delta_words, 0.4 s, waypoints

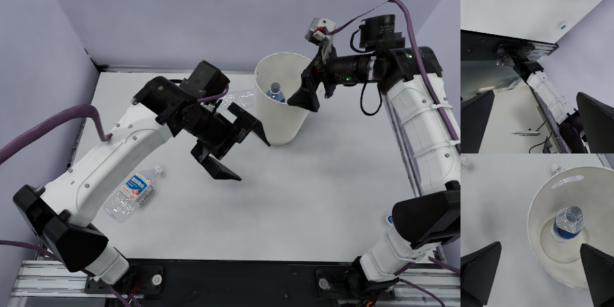R 170 495 446, -77 51 38, 45 0 89, 93. L 46 526 265, 58 81 0, 63 -45 64, 93. Camera 799, 1 88 47, 100 -1 0

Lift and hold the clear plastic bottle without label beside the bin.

R down 4 away 1 tipnear 1 open 1 L left 2 down 6 away 11 ccw 2 close 39
